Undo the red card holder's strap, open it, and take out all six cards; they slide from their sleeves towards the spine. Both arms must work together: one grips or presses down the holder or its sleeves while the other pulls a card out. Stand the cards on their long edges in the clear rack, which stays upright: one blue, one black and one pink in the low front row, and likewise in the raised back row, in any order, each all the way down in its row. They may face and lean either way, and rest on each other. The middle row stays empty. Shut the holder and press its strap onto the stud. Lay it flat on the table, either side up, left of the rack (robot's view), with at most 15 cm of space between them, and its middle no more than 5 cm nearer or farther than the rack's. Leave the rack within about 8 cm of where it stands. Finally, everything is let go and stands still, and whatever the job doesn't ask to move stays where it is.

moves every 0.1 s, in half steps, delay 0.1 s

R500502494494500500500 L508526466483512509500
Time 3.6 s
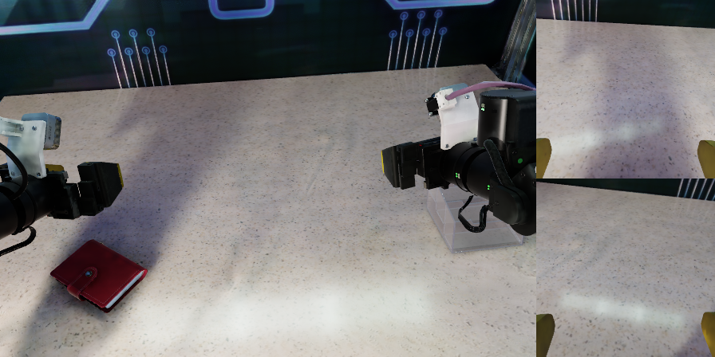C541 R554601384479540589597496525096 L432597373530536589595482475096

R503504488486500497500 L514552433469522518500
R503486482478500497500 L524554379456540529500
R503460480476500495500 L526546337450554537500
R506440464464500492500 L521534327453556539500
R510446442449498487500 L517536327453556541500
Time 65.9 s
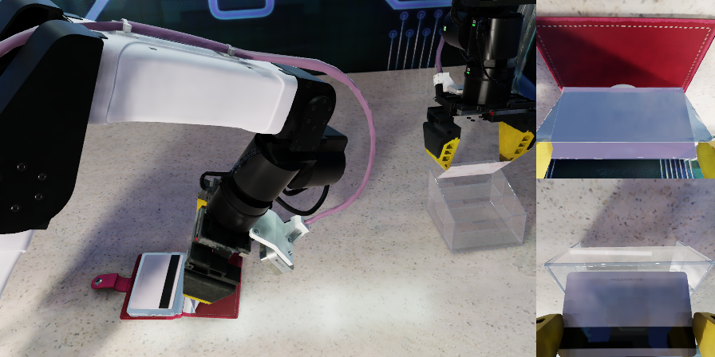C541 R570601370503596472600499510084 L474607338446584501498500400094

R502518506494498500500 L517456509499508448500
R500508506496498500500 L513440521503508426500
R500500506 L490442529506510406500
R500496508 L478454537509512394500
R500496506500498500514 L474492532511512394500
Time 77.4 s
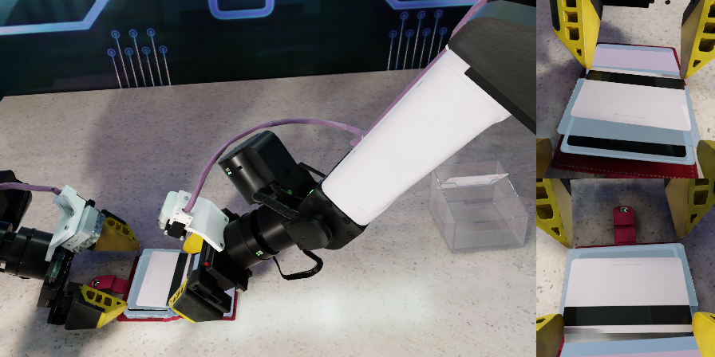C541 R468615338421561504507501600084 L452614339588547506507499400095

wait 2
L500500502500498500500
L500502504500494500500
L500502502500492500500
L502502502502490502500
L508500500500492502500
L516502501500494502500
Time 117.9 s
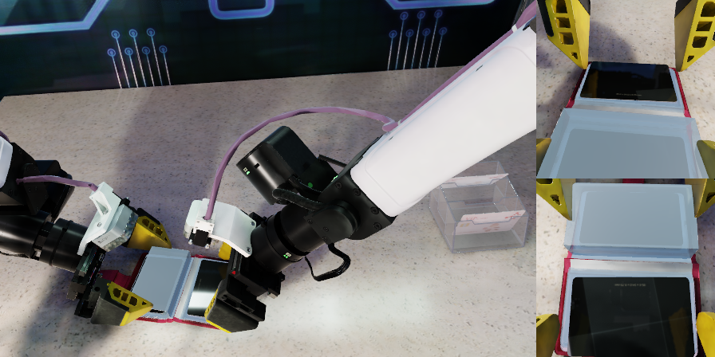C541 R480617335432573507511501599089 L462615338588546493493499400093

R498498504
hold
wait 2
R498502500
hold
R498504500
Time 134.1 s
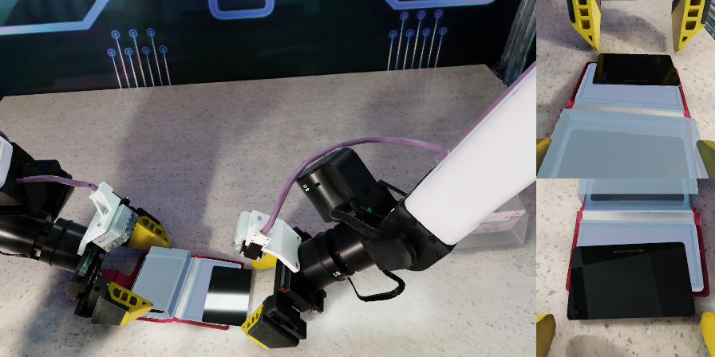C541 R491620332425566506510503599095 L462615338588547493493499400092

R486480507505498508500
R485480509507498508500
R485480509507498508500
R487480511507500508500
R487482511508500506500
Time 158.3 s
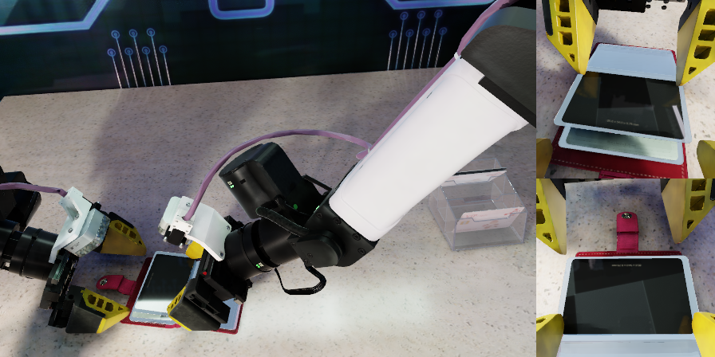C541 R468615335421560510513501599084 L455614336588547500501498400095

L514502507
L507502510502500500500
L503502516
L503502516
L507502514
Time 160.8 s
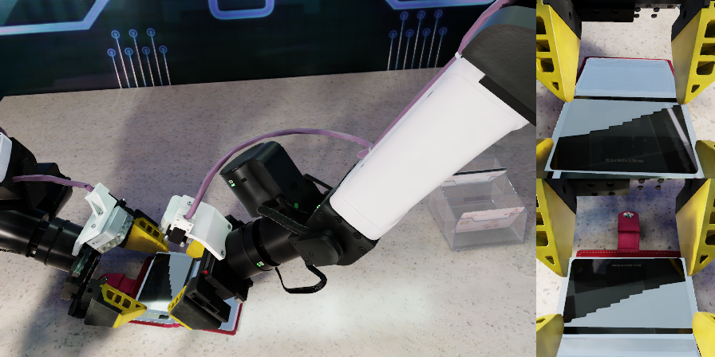C541 R469615336421560510513501599084 L461614337588547490489499401092

L500500500500500500495
L500500500500500500495
L500500500500500500507
hold
hold
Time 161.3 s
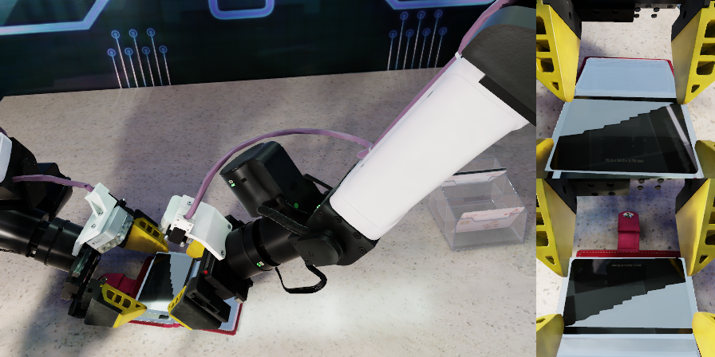C541 R469615336421560510513501599084 L461614337588547490489499401091

hold
R504500500
R508500498
R522498497500498500500
R536498494
R555498489
R569498486
R571498486
R567498486
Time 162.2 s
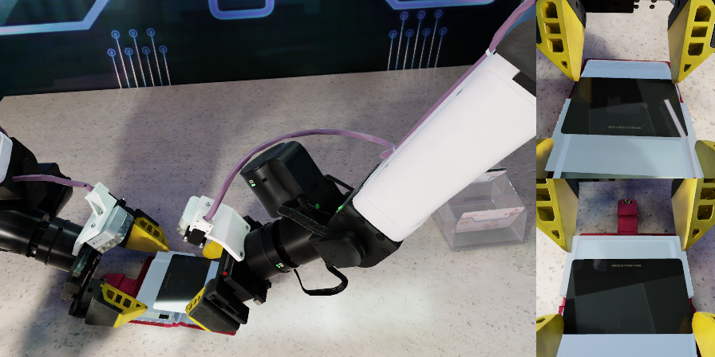C541 R477615335421561511515501599084 L461614337588546490489499401091

R549498487 L498504500
R535498488500496502500 L498504500
R521498489 L498504500
R517504489 L498504500
R515506489
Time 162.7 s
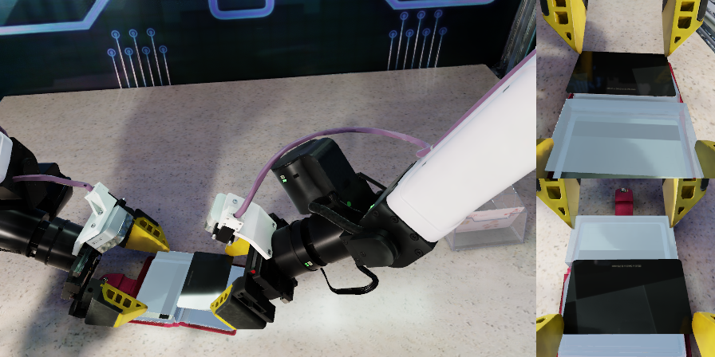C541 R482613335421560512514500599084 L461614337588546489489499401091

R515508489
R515508489
R515508489
R513506491
R506502494
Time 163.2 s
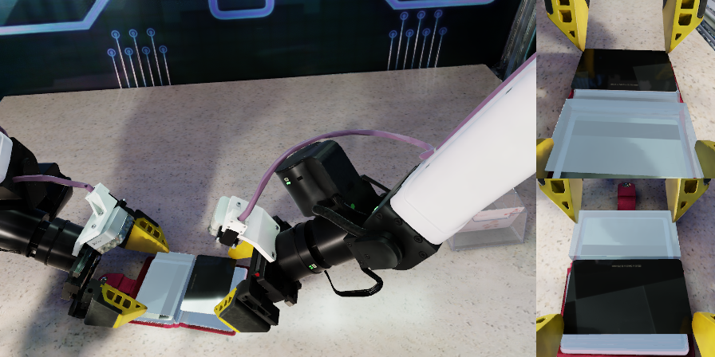C541 R483614333421561510514501599084 L461614337588547489488499401091

hold
hold
hold
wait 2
R526506494487510485500
R551512487474520470500
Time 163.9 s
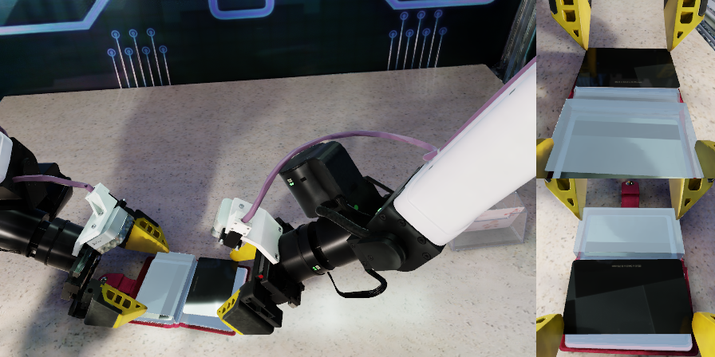C541 R484614333421560510513501599084 L461614337588547489488499401091

R583490485461534455500
R607474485451548445500
R624456500450554441500 L498504502498498506500
R636448508450558441500 L496508502495498510500
R657464514448558439500 L490512501494492534500
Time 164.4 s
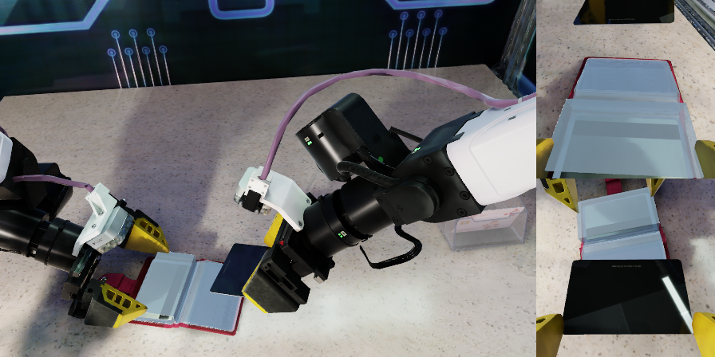C541 R497601334434574513535515592084 L461614337588547489489498401091

R674480511444558436500 L484514501494490558500
R682484509442558436500 L478506499500486592500
R682478507442556438500 L472498496505482615500
R678472505442556438500 L472490494508478627500
R674474503440554438500 L468486494508476631500
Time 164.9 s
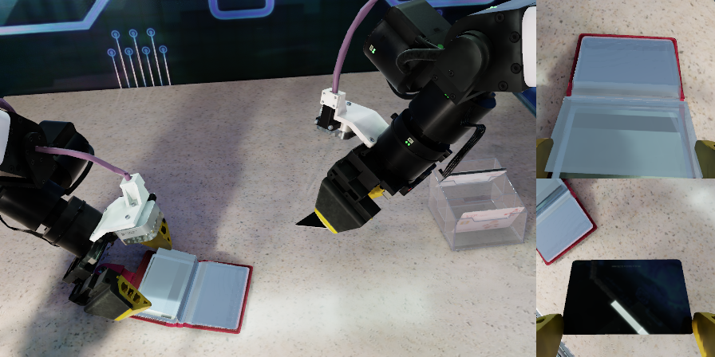C541 R526590345460591513571522567084 L463611336559580494491498400091

R672484501436552440500 L464482494506474631500
R670484501435552442500 L458476493508472633500
R663496494437552444500 L460474494508474633500
R653506489441550446500 L466472494508478631500
R638526476441546450500 L474476496510482625500
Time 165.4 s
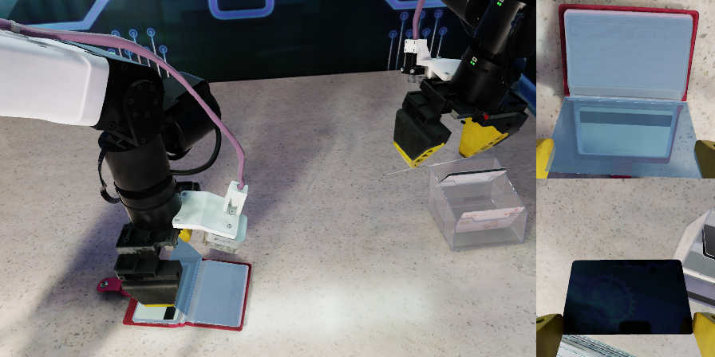C541 R555585357485599500594514532084 L470608336492600499496499400091

R626536472443544454500 L478474501511488617500
R596532468450534465500 L482480505510492591500
R572524466458524471500 L487482509510496565500
R544508467467512480500 L482478507508500541500
R526500466473506484500 L480476505505502524500
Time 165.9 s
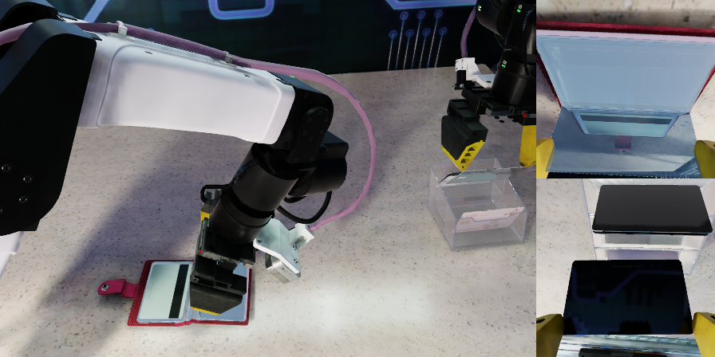C541 R570591358497599486599504510084 L476610336449586500501501400091

R518498465475504486500 L476478505503504518500
R516500465475504486500 L476478505501504516500
R516500465475502488500 L478478503501504514500
R516500465475502488500 L478480503501504514500
R514500467477502491500 L478480503501506514500
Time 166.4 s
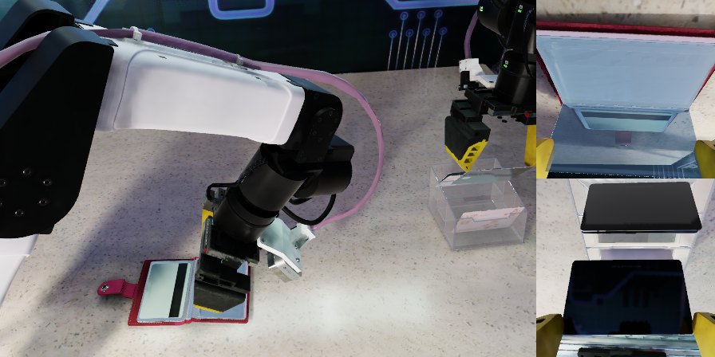C541 R571591358499599484600502509084 L475609337447585500502501400091

R510498467478502493500 L480482503501504512500
R506496470484500495500 L486488503501504510500
R503494478488500497500 L492492502500502506500
R501496484492500500500 L496496500
R498498492
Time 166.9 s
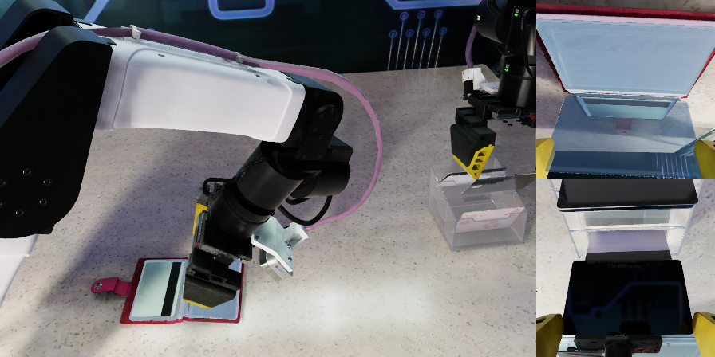C541 R573591354503597476600499508084 L473607337442581502500502400091

L502504500
L502504500
L502504500
L502504498
L502504500
L502504500
L502504500
L504504498
R498508506500498500500 L502504498
R499516510498498500500 L502504500
R499526516494496500500
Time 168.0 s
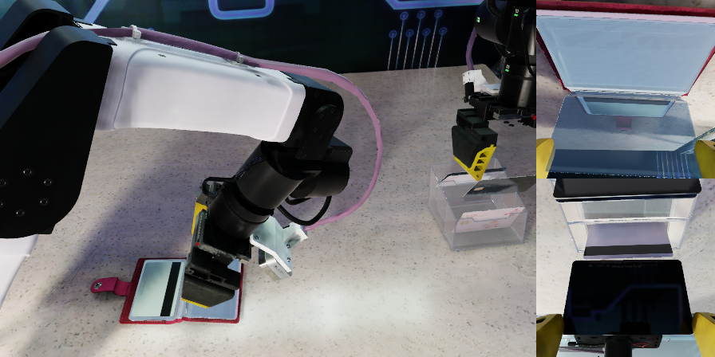C541 R573591354503596474600499508084 L473607337442581502500502400091

R499532520494496500500
R499524518
R499516516500496500500
R499506514
R499504514506496500500
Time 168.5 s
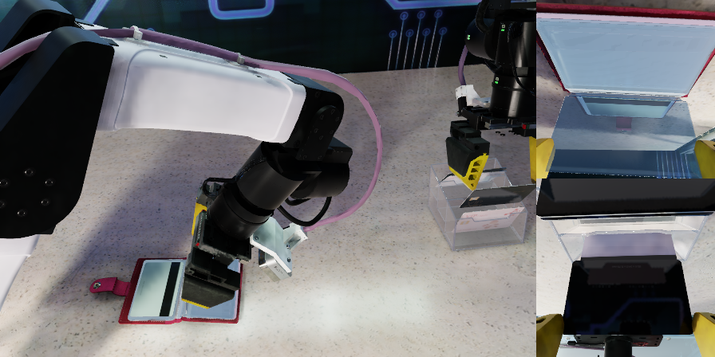C541 R573595355503595467600500508084 L473607337442581502500502400091

R499502512506496500500
R499502512506496500500
R499502512506496500500
R499502512506496500500
R499502512506496500500
R499502510
R500500506
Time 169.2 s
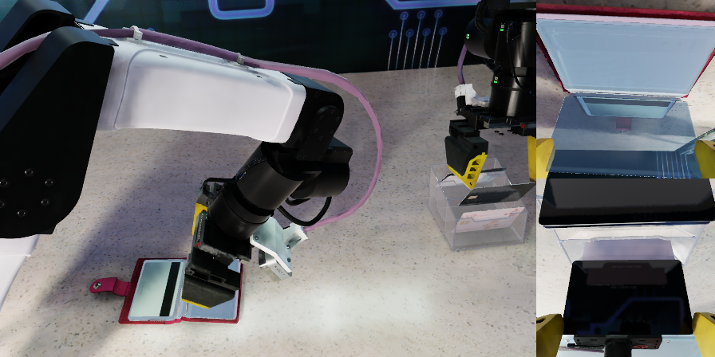C541 R573596356503595469600500508084 L473607337442581502500502400091

hold
hold
hold
R502502500498500498504 L500500498500500500514
R504504500496500498500
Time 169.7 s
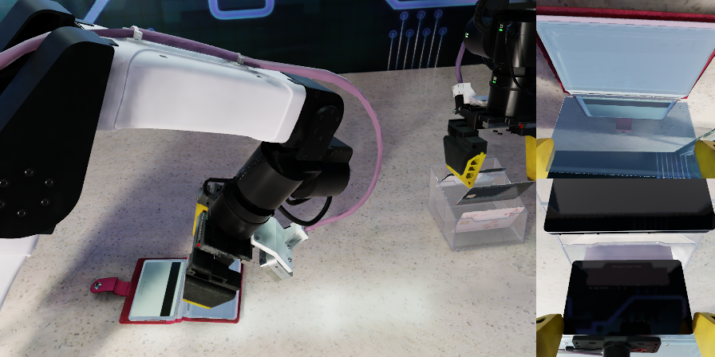C541 R572596356503595470600500509084 L473607337442582502500502400092

R504518502490502497500 L502498498500500498500
R506532502484502499500 L502496498498500496500
R504548500478502499500 L508482498497502484500
R504554498474502496500 L514470501496504474500
R504546498478502497500 L514454505497508450500
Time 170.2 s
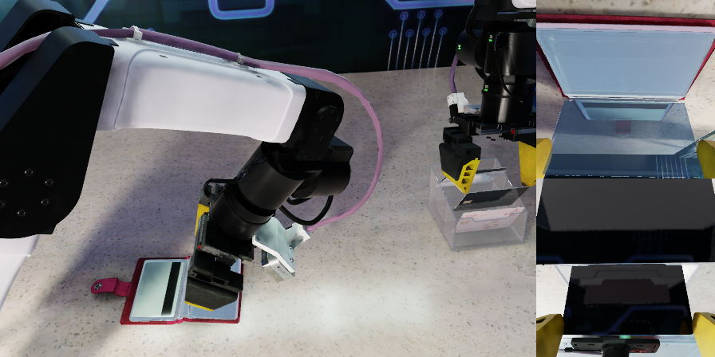C541 R573602358504593463600500510084 L474608337445583500499500400094

R504538496484502497500 L511436513500510428500
R502524492488502499500 L493432524504510408500
R502514492492502500500 L486442531506512396500
R502510492494502500500 L480476531511512394500
R500508492494502500500 L484502533513514395500
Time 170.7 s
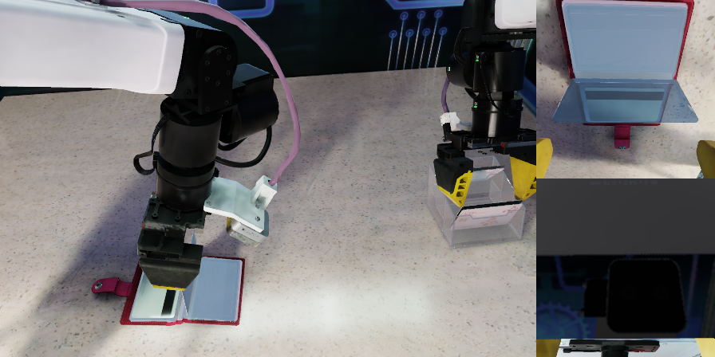C541 R573606358504590458600500510084 L466601337488599498501498400095

R500508492494502500514 L506528530516510401469
R502508492494502500512 L528536532518508407469
R502506492494502500508 L558532530519506423483
R500506492 L574520531520502437500
R500496492 L586502531519502453500
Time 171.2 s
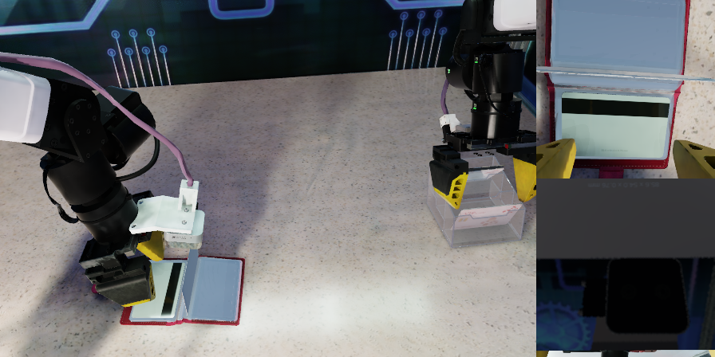C541 R573607358504590457600500510095 L463613335531595495503494400064

R500488492500502500500 L586498527516500465500
R494466496508498504500 L587498519512498475500
R488446497518496507500 L585500511507498480500
R454430497533482522500 L574498505503498484500
R422418495546466535500 L564496504503500486500
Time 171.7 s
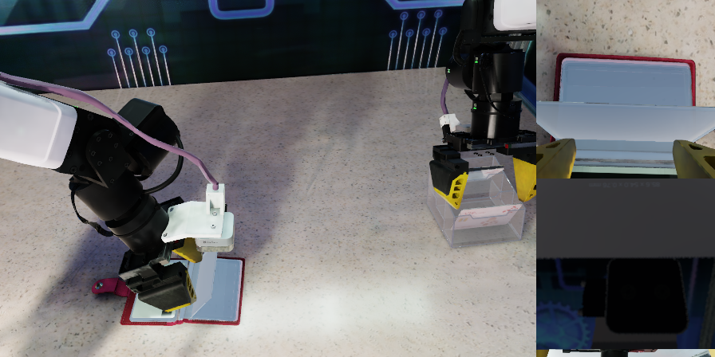C541 R573606358504591459599500511095 L474616336540592498501497400064

R373426482555446549500 L546470505503504478500
R341442476558432560500 L536448504502508470500
R325456473558424566500 L508420504505512450506
R321460477560422570500 L482394505510514434506
R319462483562422572500 L431400508517510421521
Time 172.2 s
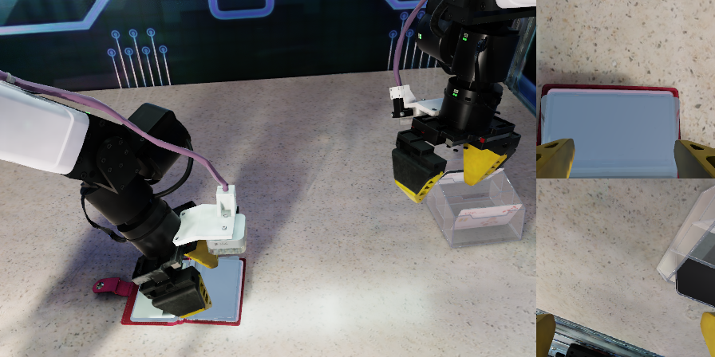C541 R547595351487598488582517554095 L476612336553585495499495400069

R317460483564422572500 L400420496521512415518
R313460482566420574500 L386468489519508421518
R309460482567418576500 L390496491519506427509
R309460480567420578500 L426522493514506441505
R309456480565420580500 L456534495509504454500
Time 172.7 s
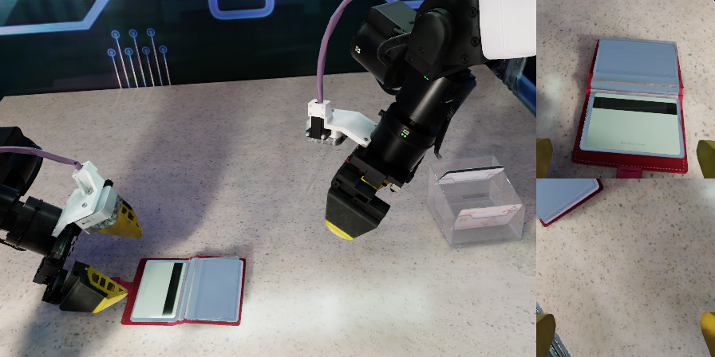C541 R516596342456590501537517591095 L450612338582558503506497400094

R315462485558434574500 L492512502510502471500
R318468489552446569500 L509494509511500481500
R330500495535466556500 L511480513511498487500
R342532498519480543500 L507480512509498489500
R368544502510490533500 L507480510507498490500
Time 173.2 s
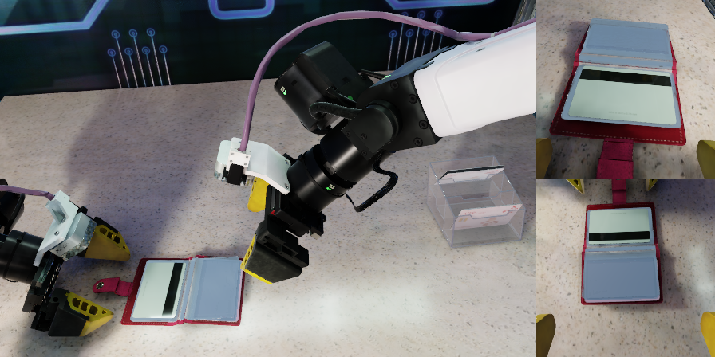C541 R489600338434575501504502600095 L449616336586550501503496400094

R388542503506496528500 L507482508507498490500
R417524507507498524500 L507482508507498490500
R437510512509500523500 L505482508507498490500
R453488515509500521500 L505484508506500492500
R463476514509502519500 L504488506506500496500
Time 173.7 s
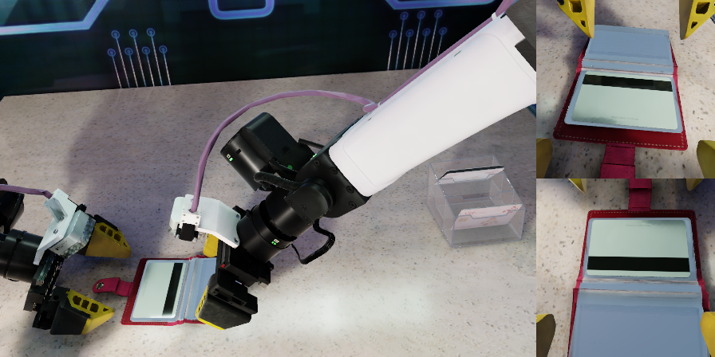C541 R476616334432574496500505600095 L449615337588548502504497400094

R469468512507500516500 L502492504
R471468510507500516500 L500494504
R471468510507500516500 L500496504
R473468512507500516500 L500496504
R473468510507500516500 L498496504
R473468510507500516500 L498496504
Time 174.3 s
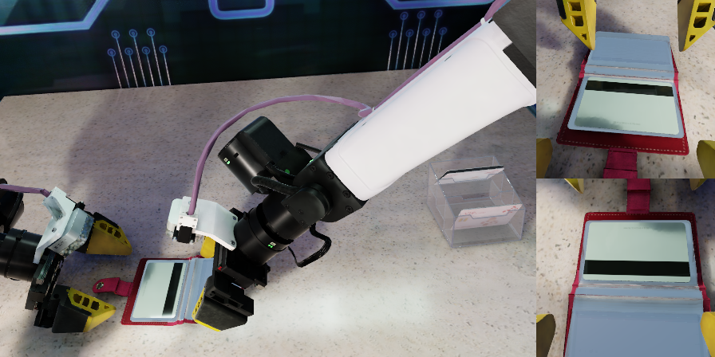C541 R475616335432573497500504600095 L449614337589546502504498400095

R475470510507500514500 L498498502
R480474507505500512500
R486480505503500510500
R490484503502500506500
R494488502
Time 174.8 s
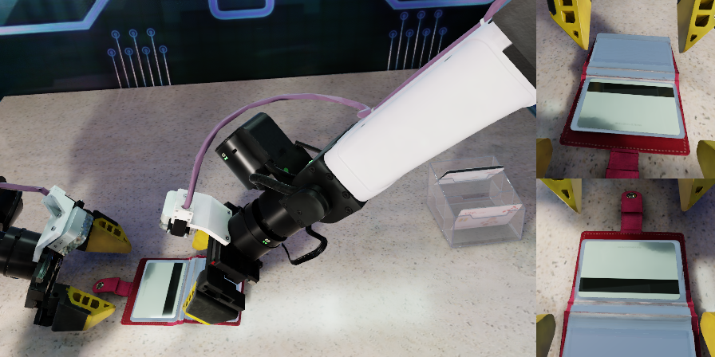C541 R472614336428569500501501600095 L449614337588547503504499400095

R498492500
R498492498
R500494498
R500494498
R500494498
R500494498
R500496496
R502496498
R502498498
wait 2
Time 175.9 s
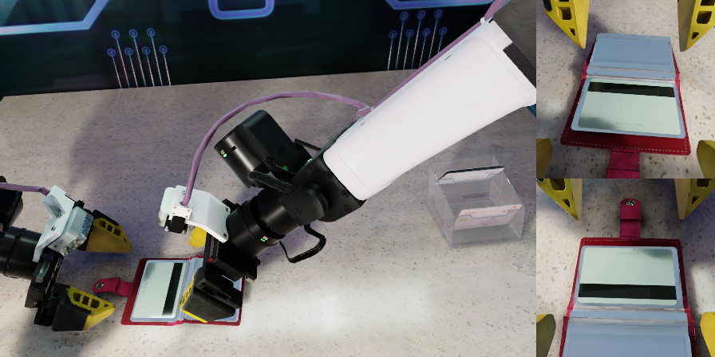C541 R471613336427568499500501600095 L449614338588547503504499400095

hold
hold
hold
hold
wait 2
R496504502500502500500
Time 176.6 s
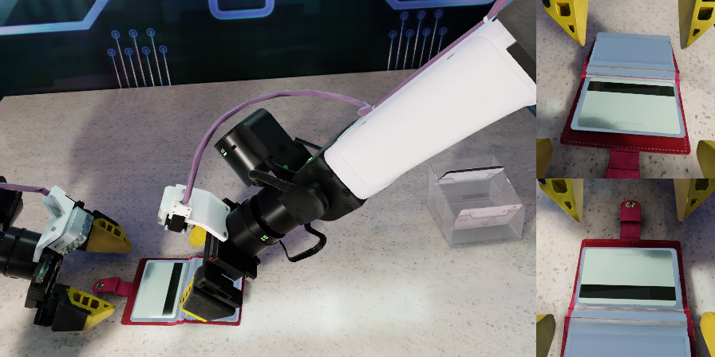C541 R471612336427568499500501600095 L449614338588547503504499400095

R490506505502504502500
R478516505502506502500
R466526506502510502500
R463536508502510502500
R467548512504510500500
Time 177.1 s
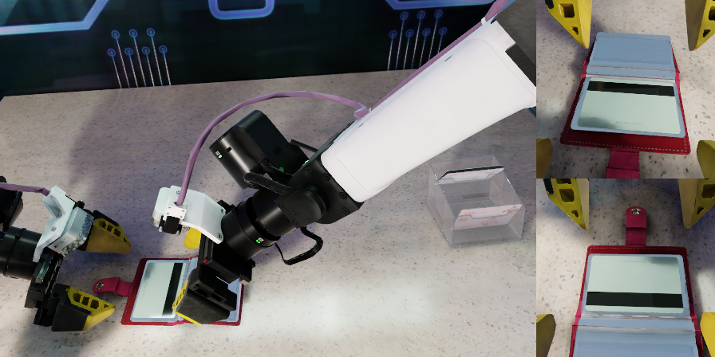C541 R468612334426567499500502600095 L449614338588547503504499400095

R481554515502508496500
R489548515504508496500
R491536515504508496500
R493530516504506496500
R493532514504506496500
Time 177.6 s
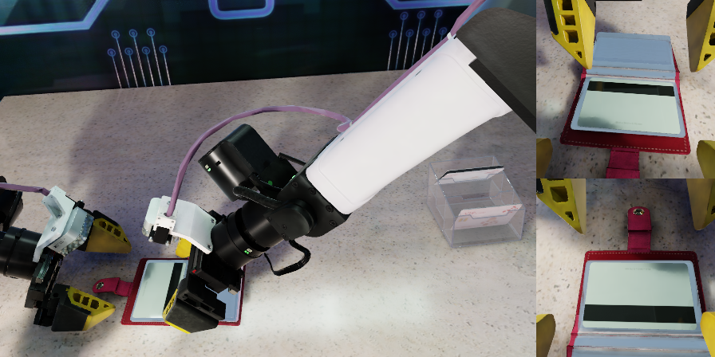C541 R466615334426567499501503600095 L449614338588547503504499400095

R495532514504506496500
R497534512504506496500
R497534514504506496500
R497530510502506496500
R498516508
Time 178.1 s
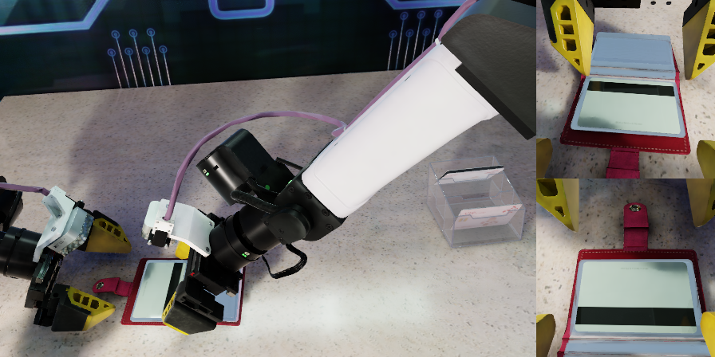C541 R466618335427568500502502600095 L449614338588547503504499400095

R498502506
R498498504
hold
hold
hold
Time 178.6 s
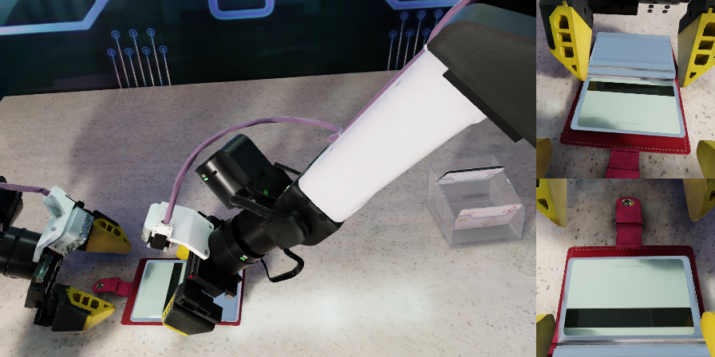C541 R466619336427568502504501600095 L449614338588547503504499400095

hold
hold
R502504498
R502504498
R502504498
R502504498
R502504498
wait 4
R502502500500500500495
R502502498500500500495
R502502498500500500493
R502502498500500500493
R502504498498500498493
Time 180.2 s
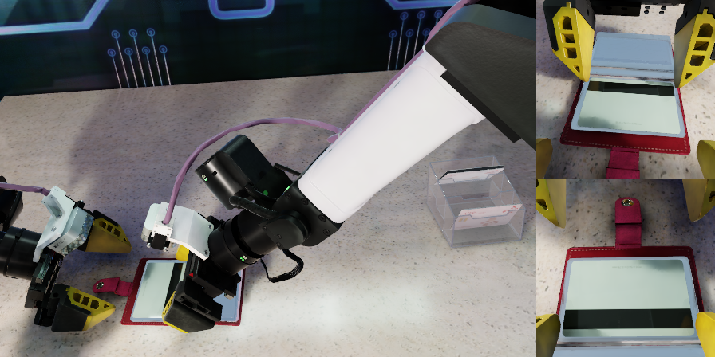C541 R465619336427568503504500600085 L449614338588547503504499400095

R504504498498500498493
R504504498498500498495
R504504498
R504504498
R504504498
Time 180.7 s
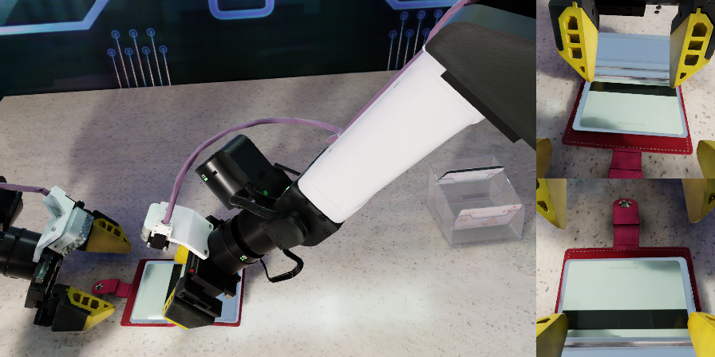C541 R465619336426568503504501600078 L449614337588547503504499400095

R502504498
R504504496
R504504498
R504504498
R504504498
R502504496
R502504496
R502504498
R504504498
R504504498
R502504498
R502504498
R502504498
R502504498
R506506496498500496504
R510506495498500494500
R518506493497500484516
R526506494495502476514
R528498498498502468507
R530492500500502462500
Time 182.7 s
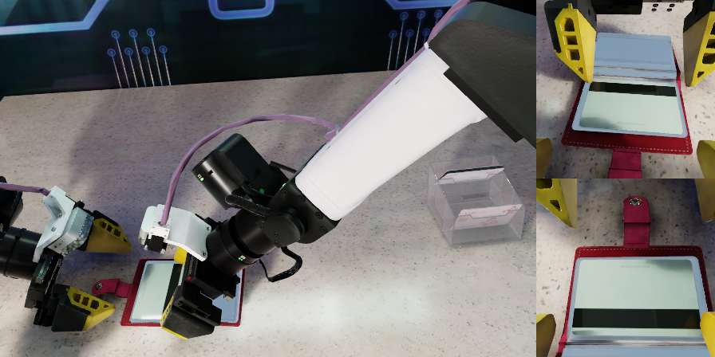C541 R465619335429571499502504600095 L449614337588547503504499400095

R524486503504504468500
R518480505505502476500
R510478507507502486500
R503474508508502495500
R498472508508500500500
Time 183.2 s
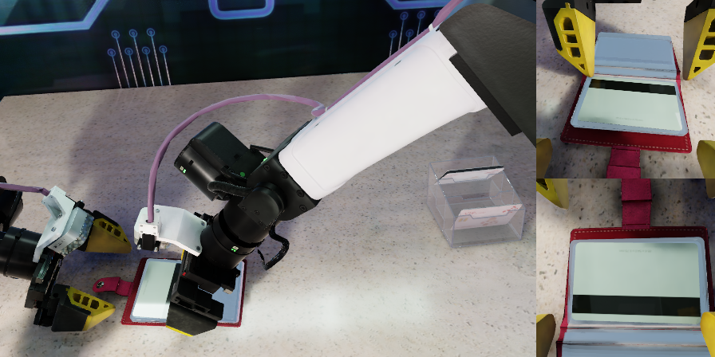C541 R468619335440580499504505600095 L449614337588547503504499400095

R495470510510500503500
R493470510510500503500
R493470510510500503500
R493470510510500503500
R495470510510500503500
R493470510508500502500
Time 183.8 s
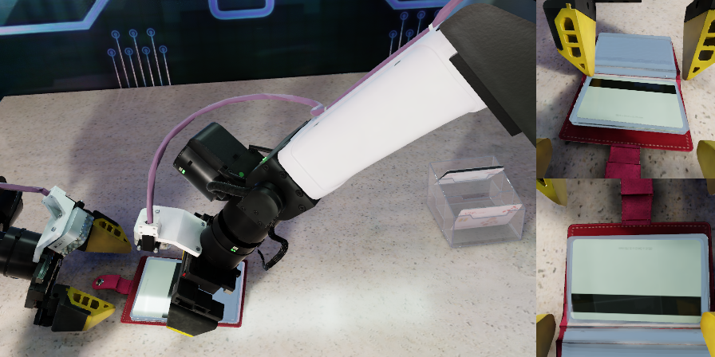C541 R468619335441581499504504600095 L449614337588547503504499400095

R493472510508500504500
R487474509506500506500
R486476507505498508500
R486480507505498508500
R488486503504498506500
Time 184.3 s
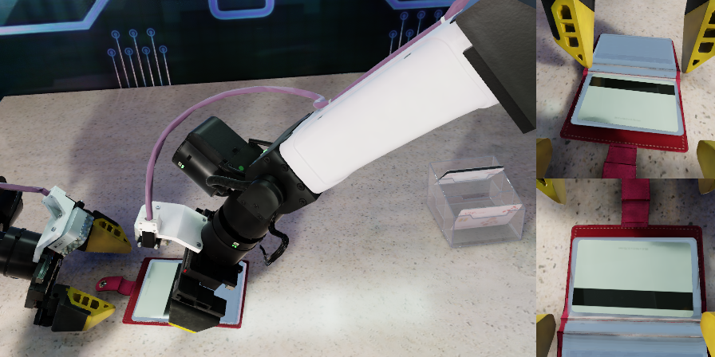C541 R469617335442582501505502600095 L449614337588547503504499400095

R490490503502498506500
R490494503
R492496502
R492496502
R494496502
